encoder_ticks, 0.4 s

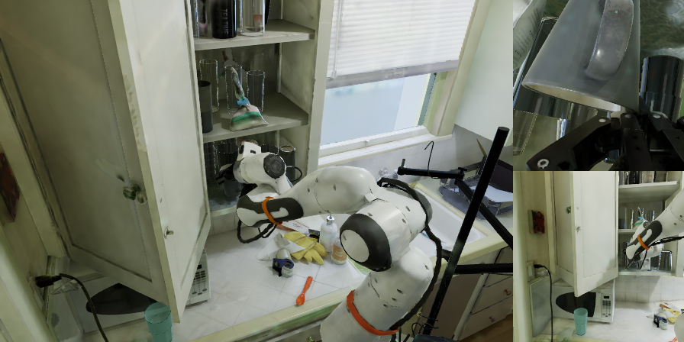R joints -30 -16 6 -137 -10 182 0, 595 -248 483, 78 -38 -50, 33 93 -18, 7. Camera -36 652 1154, 41 -75 -52, -88 -48 0
1704,1862,2114,492,1937,4116,2043,7

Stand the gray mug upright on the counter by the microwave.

1703,1844,2118,477,1937,4117,2047,0
